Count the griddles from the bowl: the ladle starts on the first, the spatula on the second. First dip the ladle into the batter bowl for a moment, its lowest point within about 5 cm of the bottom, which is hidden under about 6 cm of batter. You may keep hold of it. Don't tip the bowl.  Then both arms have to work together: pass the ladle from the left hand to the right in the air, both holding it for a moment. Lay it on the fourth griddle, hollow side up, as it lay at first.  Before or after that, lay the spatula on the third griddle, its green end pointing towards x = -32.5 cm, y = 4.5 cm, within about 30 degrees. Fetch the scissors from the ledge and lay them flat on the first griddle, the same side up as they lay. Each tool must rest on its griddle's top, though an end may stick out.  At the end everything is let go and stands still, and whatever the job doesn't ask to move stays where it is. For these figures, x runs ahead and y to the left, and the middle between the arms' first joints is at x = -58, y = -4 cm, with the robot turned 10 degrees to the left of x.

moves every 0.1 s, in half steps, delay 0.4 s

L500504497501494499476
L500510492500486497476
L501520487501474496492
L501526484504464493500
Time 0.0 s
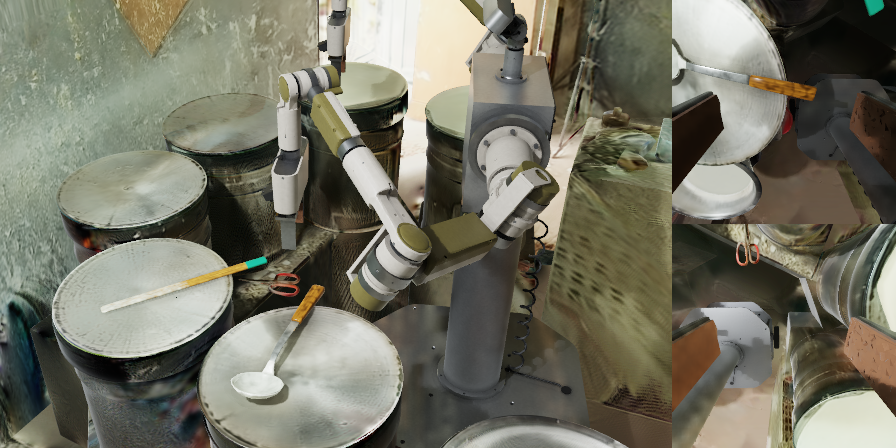C534 R502719754499600501515500599084 L479717566500600500513500599084

L501532479505458491500
L501536476505452491500
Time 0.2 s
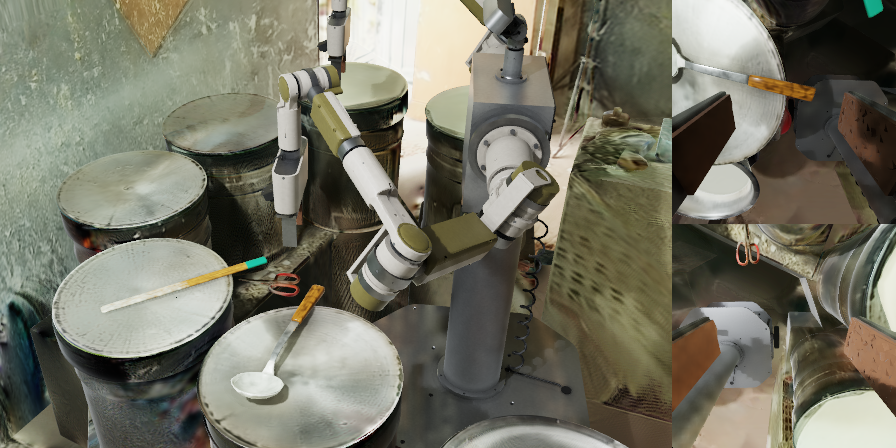C534 R502719754499600501515500599084 L479718566500600500509500600065

L503536476505450489500
L503536476505450489500
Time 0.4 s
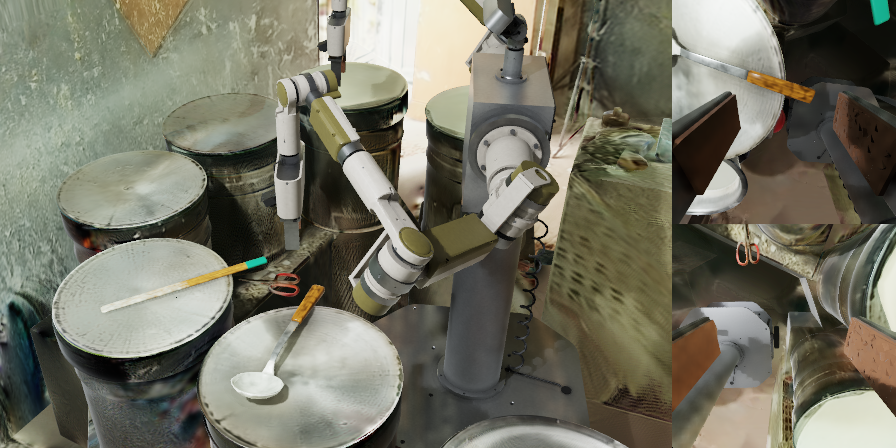C534 R502719754499600501515500599084 L479720564502600502498498600061

L502536474505450491500
L502536474504450490500
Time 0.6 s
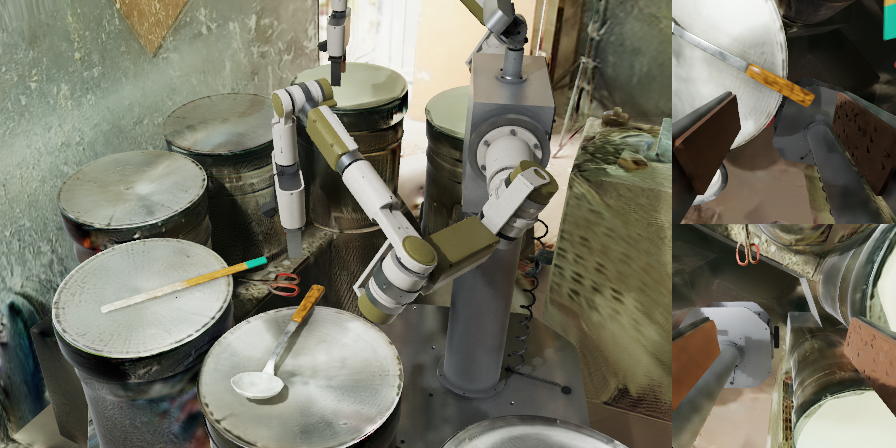C534 R502719754499600501515500599084 L479723562504600505480496598061

L502536474505450489500
L502536474505450489500
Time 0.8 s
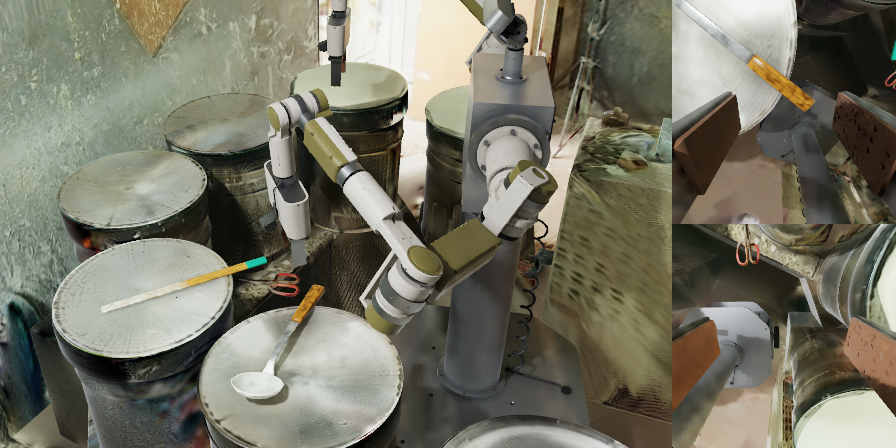C534 R502719754499600501515500599084 L479727560506599508461495592061

L502534474505452489500
L501534476505452489500
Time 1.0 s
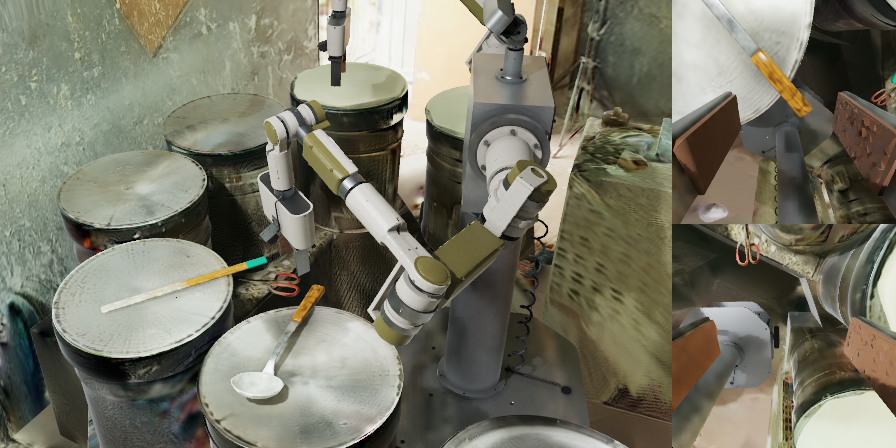C534 R502719754499600501515500599084 L479730558508599513444494582061

L502536480504458490500
L504534484503468491500
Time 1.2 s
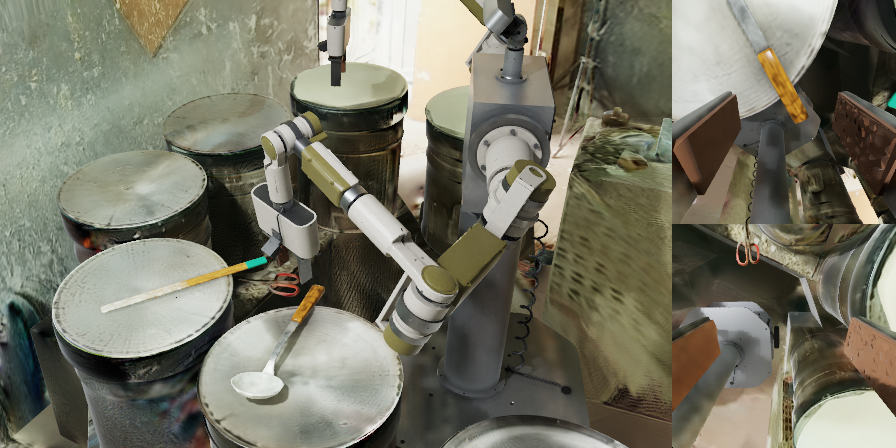C534 R502719754499600501515500599084 L479734555509598517428495570061

L504534493500482494500
L503536500500494497500
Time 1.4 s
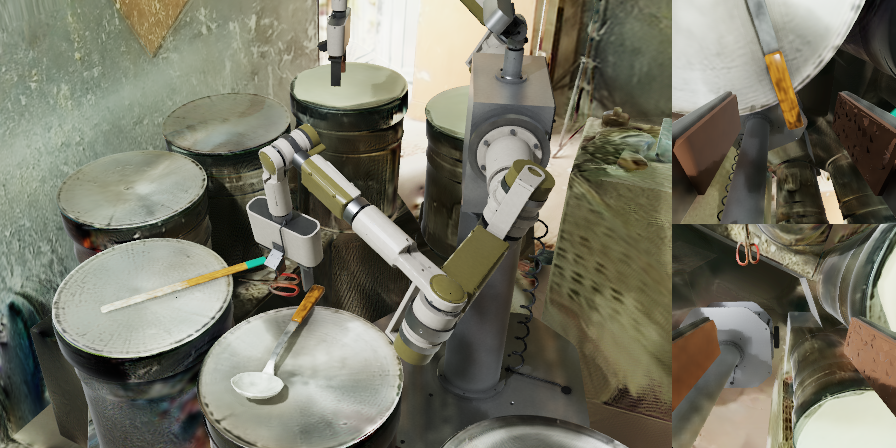C534 R502719754499600501515500599084 L479737553509597521416496555061

L503522500
L501508496
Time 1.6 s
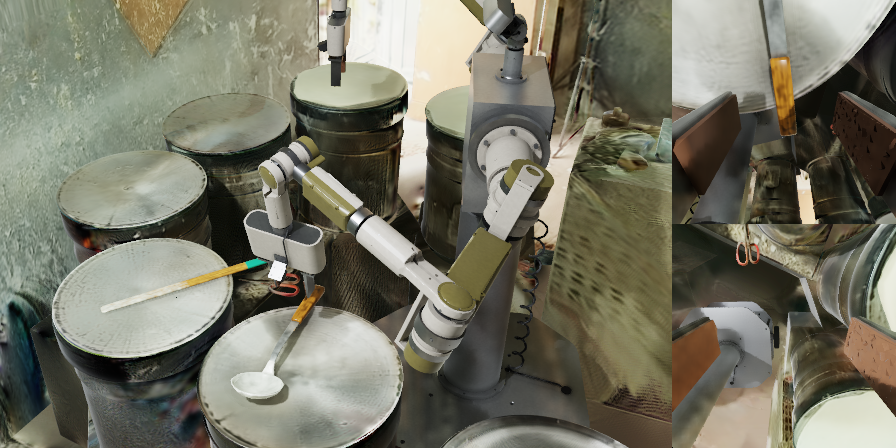C534 R502719754499600501515500599084 L480741552509597524409498542061

L500504497
hold
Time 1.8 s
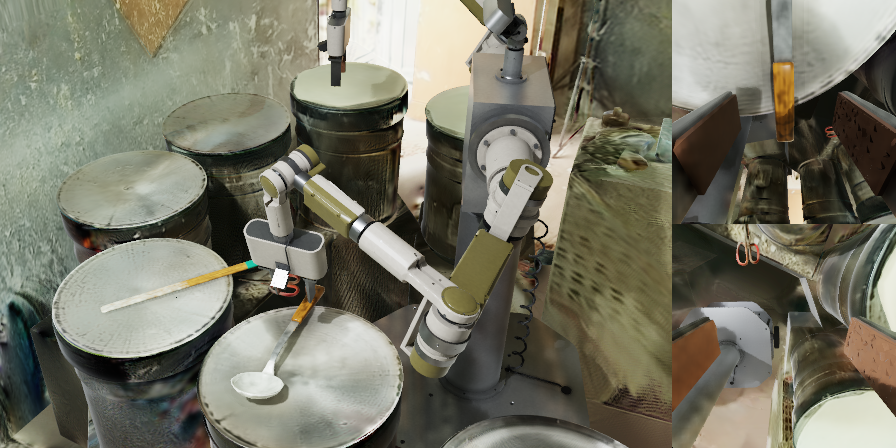C534 R502719754499600501515500599084 L480744551509596525407499537061

hold
hold
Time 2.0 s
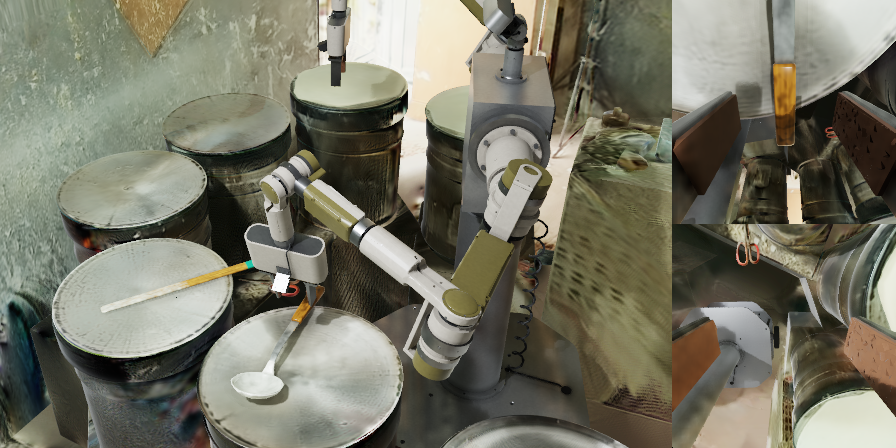C534 R502719754499600501515500599084 L480746552509596526407499536061

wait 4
L501518501500498500483
L503536506500498500483
L505550510500500500495
L507560512
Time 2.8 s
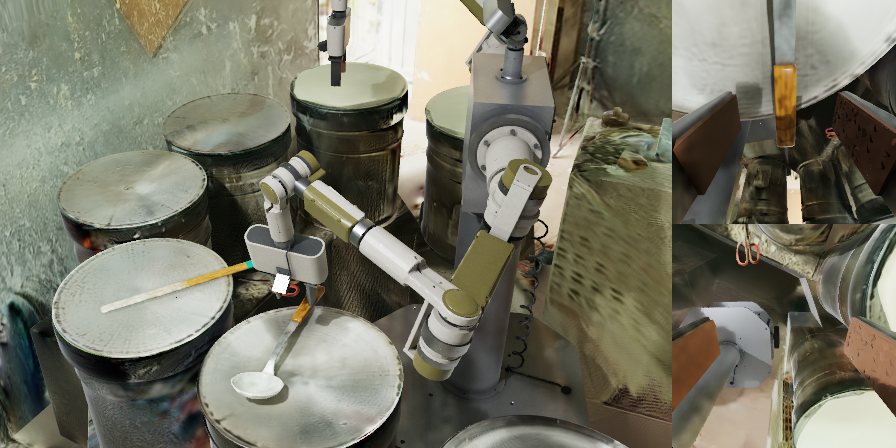C534 R502719754499600501515500599084 L480746551509596525407499536061

L507548510
L506530505
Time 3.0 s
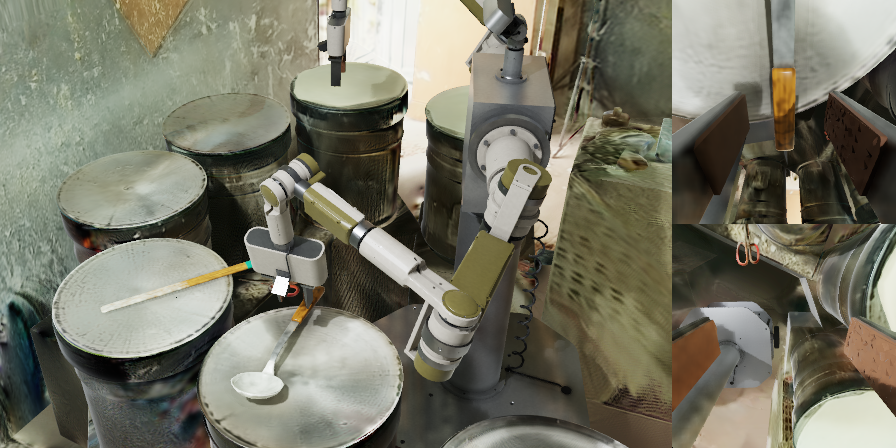C534 R502719754499600501515500599084 L480749552509596525407499536047

L500514503500500500460
L500506500499500499460
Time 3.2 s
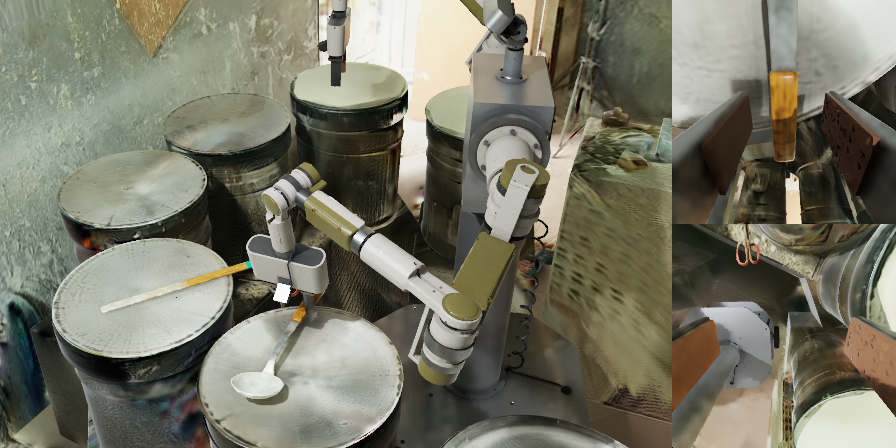C534 R502719754499600501515500599084 L480754553509596525407499536045

L500502500500500500477
L500500500500500500479
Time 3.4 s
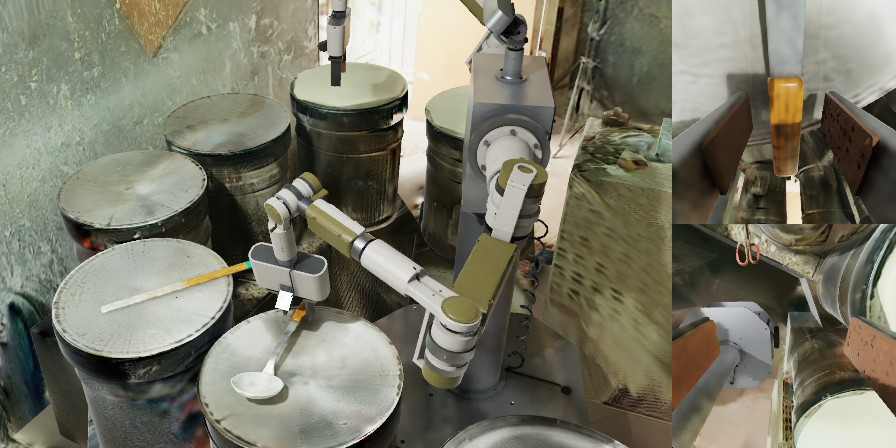C534 R502719754499600501515500599084 L481758554509596525407499536045

L501500499500500500479
L499500501500500500479
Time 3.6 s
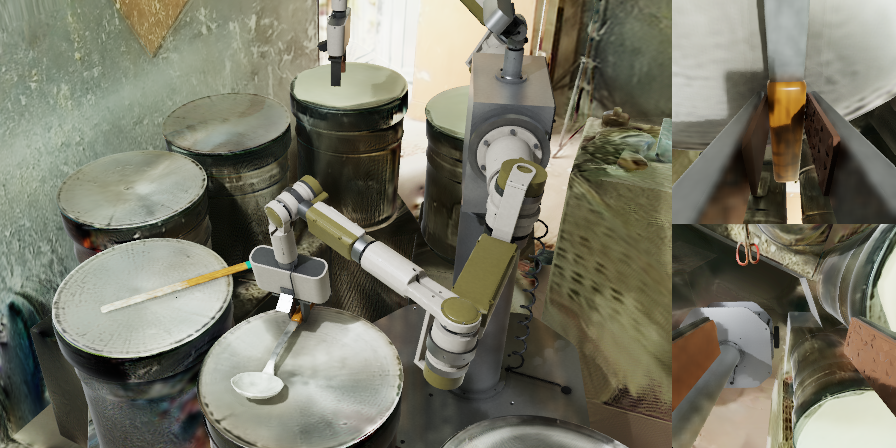C534 R502719754499600501515500599084 L481760554509596525407499536022

hold
L500490500
L500478500
L500462500
L500452500
L499460501
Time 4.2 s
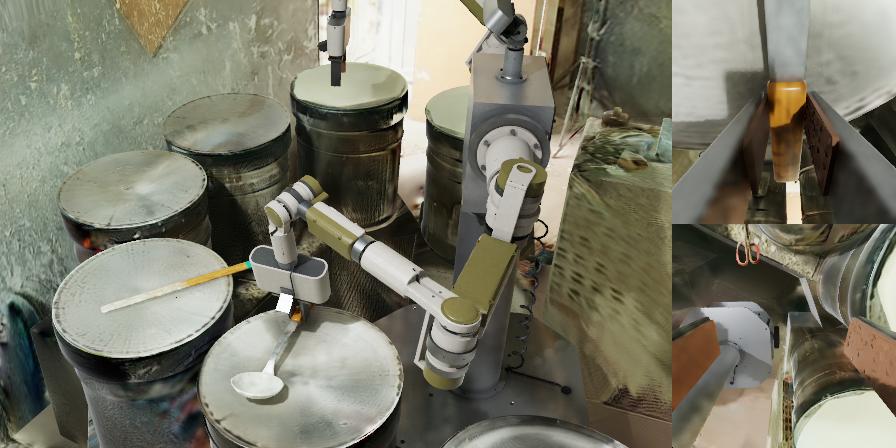C534 R502719754499600501515500599084 L481760554509596525407500536022

L499470501
L499484501
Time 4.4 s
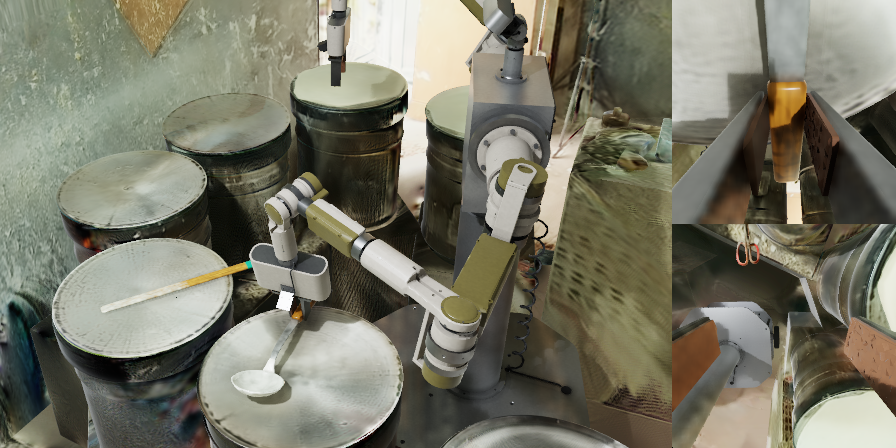C534 R502719754499600501515500599084 L482757554510596525407500536022

L499496501
hold
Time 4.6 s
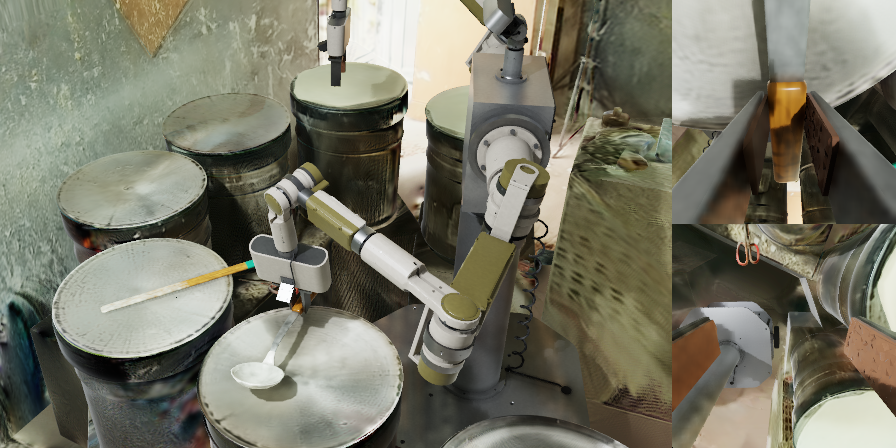C534 R502719754499600501515500599084 L482753554510596525407500536022

hold
L511494491499498499490
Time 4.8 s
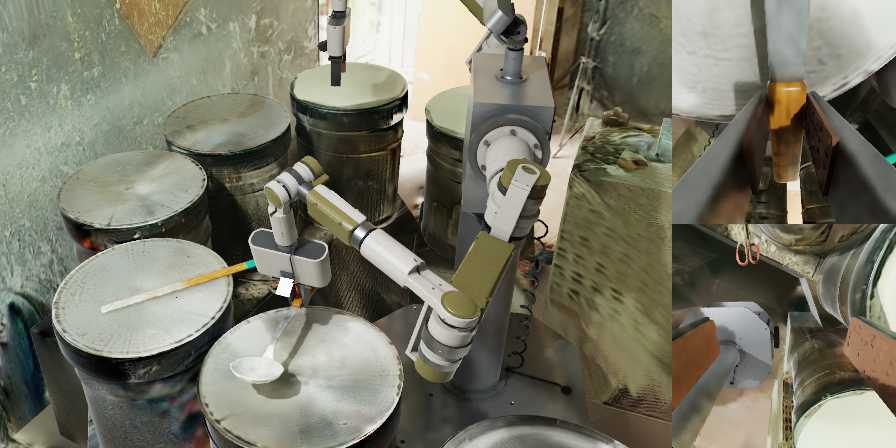C534 R502719754499600501515500599084 L482750554509596525407500536022

L522486482498496496490
L543476463498492490490
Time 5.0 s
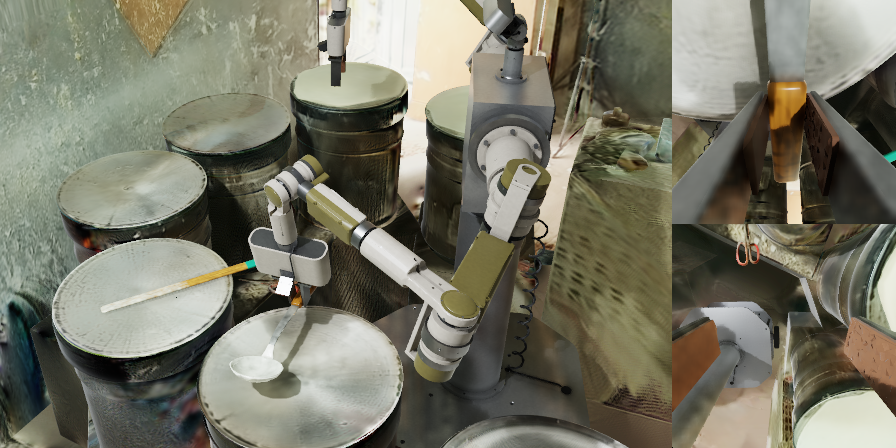C534 R502719754499600501515500599084 L482750554509596525407500536022

L563470447497490486490
L579468436501488482490
L587468431504486479490
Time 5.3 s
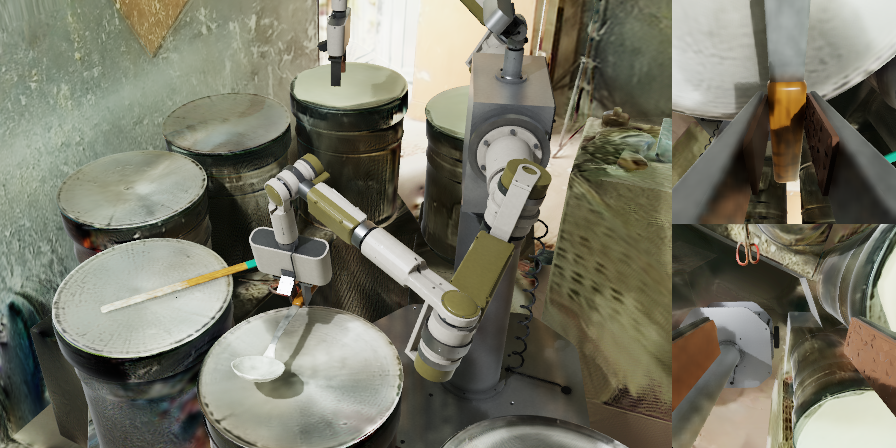C534 R502719754499600501515500599084 L483749553510596524406501535022

L592474430506484479490
L594478432509484478490
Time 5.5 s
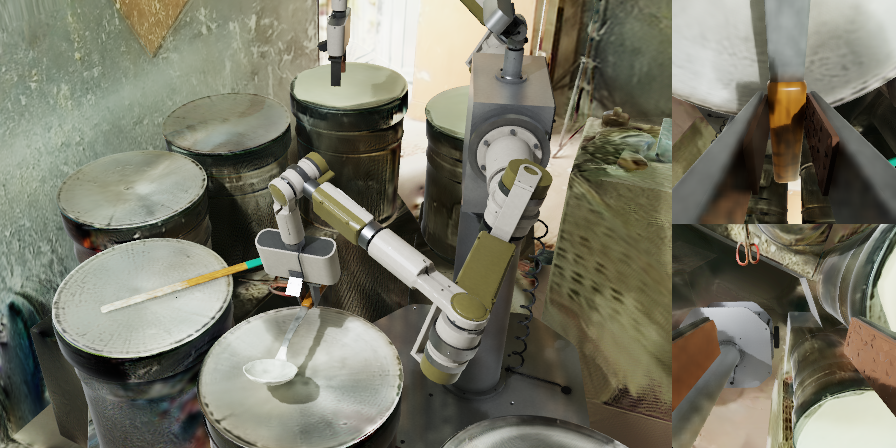C534 R502719754499600501515500599084 L489746548514596523405506532022

L597482434512486478490
L600488437513486480490
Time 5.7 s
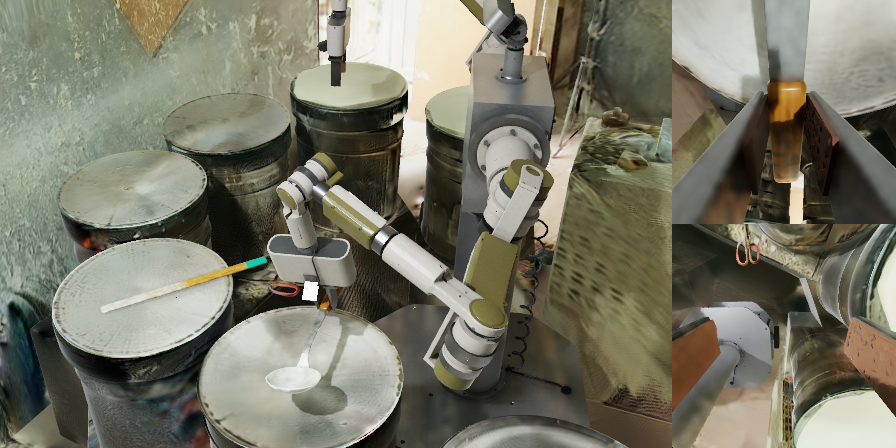C534 R502719754499600501515500599084 L498742541521595525405514528022

L601498441516486480490
L600508446522486479490
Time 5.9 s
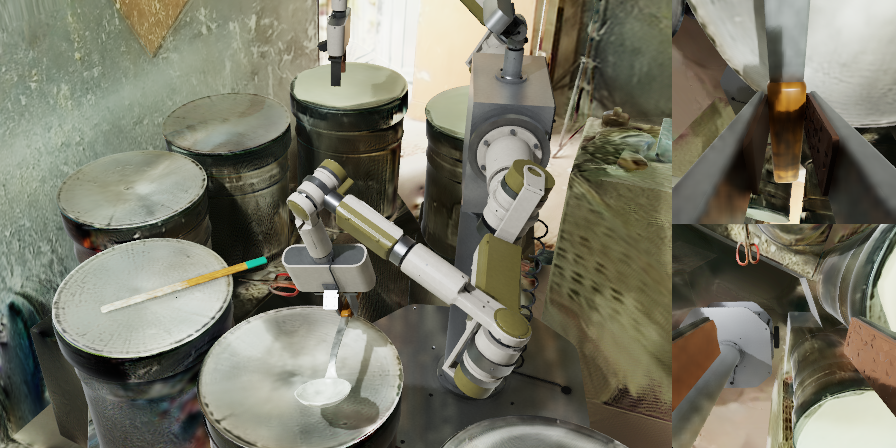C534 R502719754499600501515500599084 L508740533527592528405521523022

L600520451526484481490
L599528456529484481490
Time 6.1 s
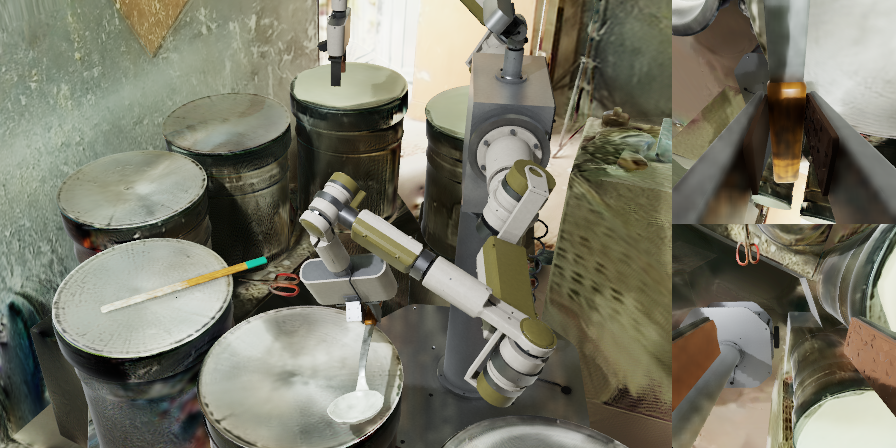C534 R502719754499600501515500599084 L519738526533588534406528519022

L592532463532486483490
L590534469534488488490
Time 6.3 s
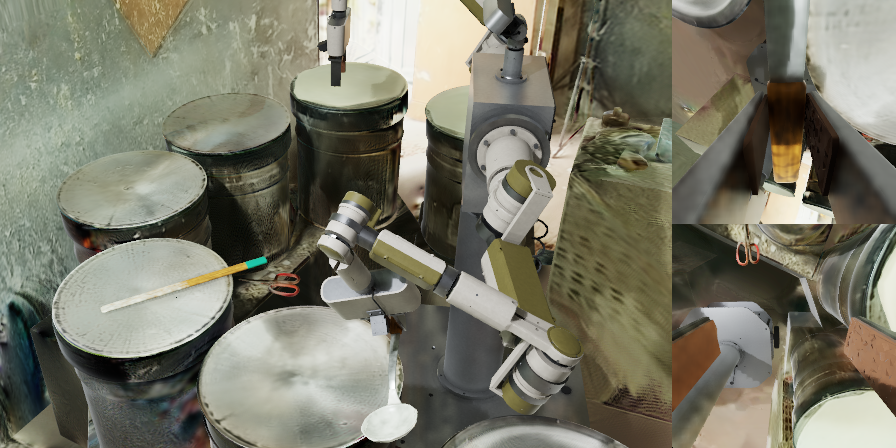C534 R502719754499600501515500599084 L530738520538583541408534517022

L580532476532494492490
L570528481531498493490
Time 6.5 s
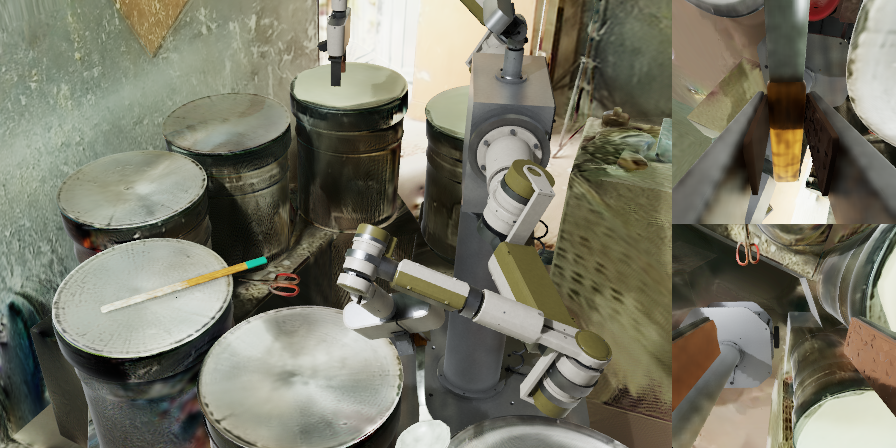C534 R502719754499600501515500599084 L541740515542575551409539517022

L558526485528502496490
L551526487525506499490
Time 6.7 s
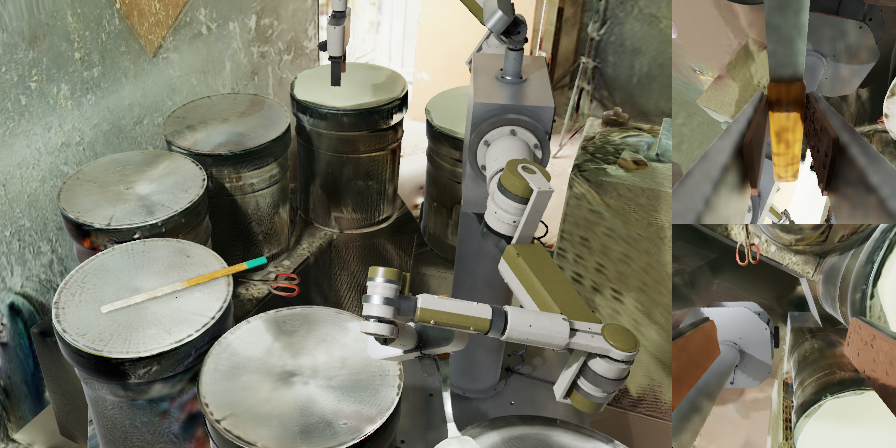C534 R502719754499600501515500599084 L551744511543565562411541519022

L545528490524506503490
L544532491523504505490
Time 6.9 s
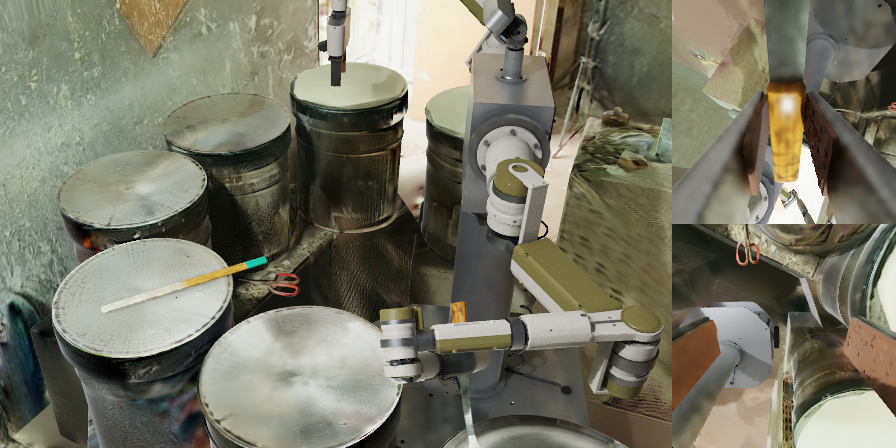C534 R502719754499600501515500599084 L559747509543556571411540523022

L545536490521502506490
L548538490520502505490
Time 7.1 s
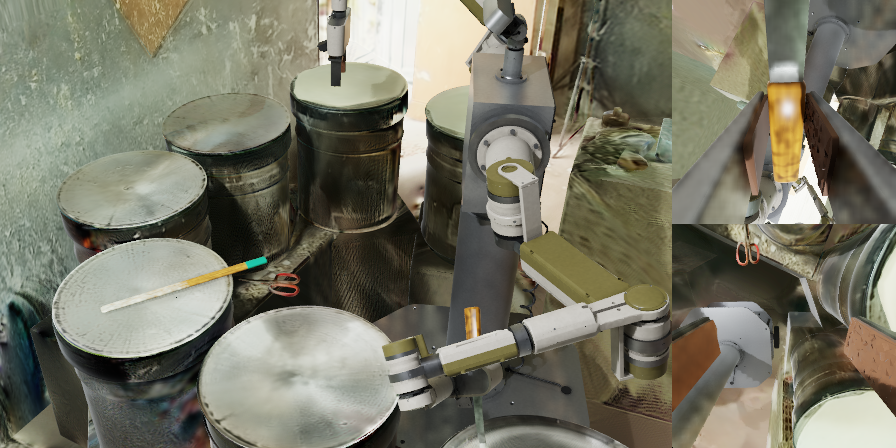C534 R502719754499600501515500599084 L564750508544548576411536528022

L555544491517502505490
L559548490516502507490
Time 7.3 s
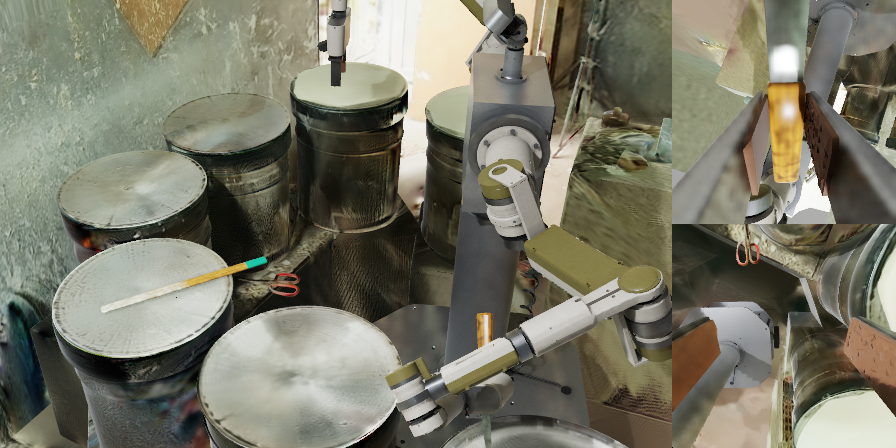C534 R502719754499600501515500599084 L568753507544542579411531533022

L565550486513502507490
L567554486510502507490
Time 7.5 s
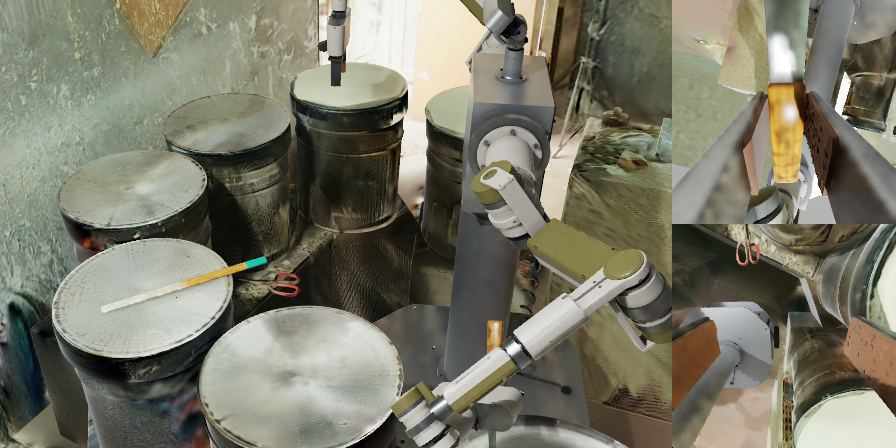C534 R502719754499600501515500599084 L573757506543537582410524537022

L555552491507500504490
L537550493504500501490
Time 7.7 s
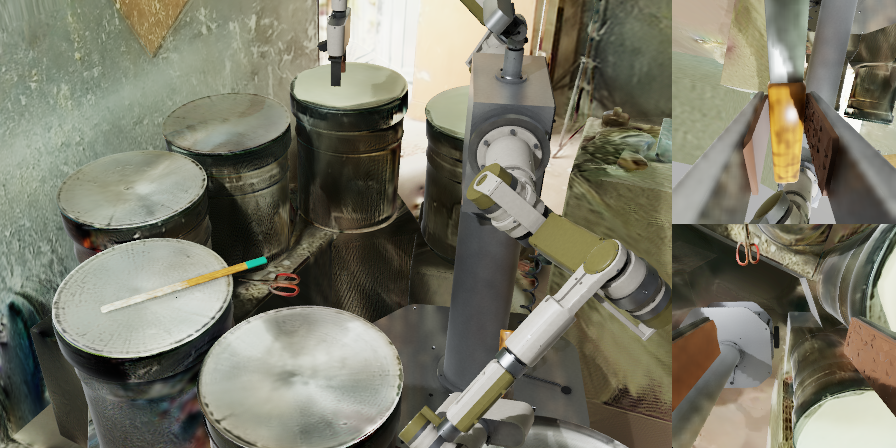C534 R502719754499600501515500599084 L578763505543534584410518539022

L520540497
L507528501
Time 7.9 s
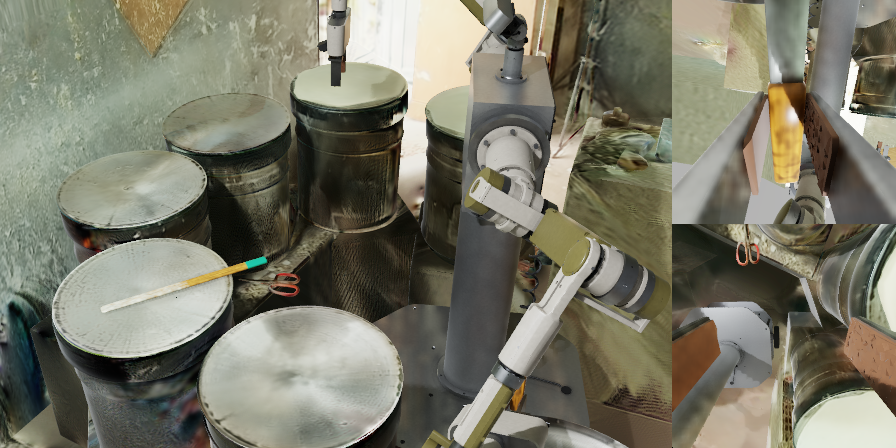C534 R502719754499600501515500599084 L585768503542531585409513540022

L504524501
L501522501
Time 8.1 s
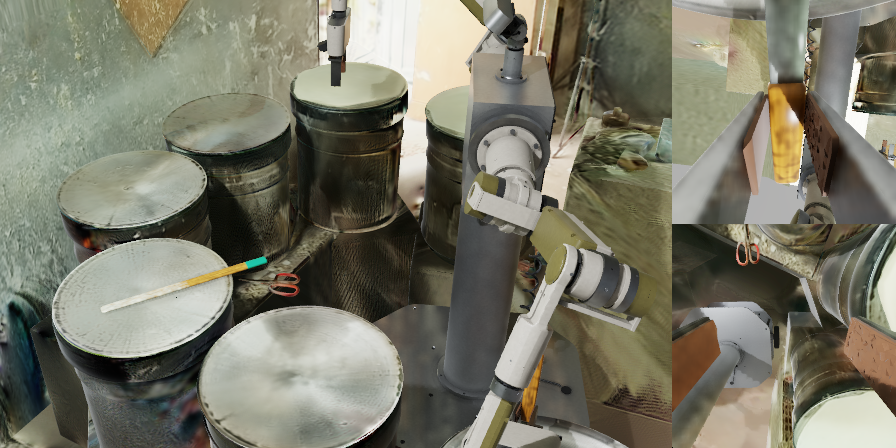C534 R502719754499600501515500599084 L589774502542530586409510540022

L501512501
hold
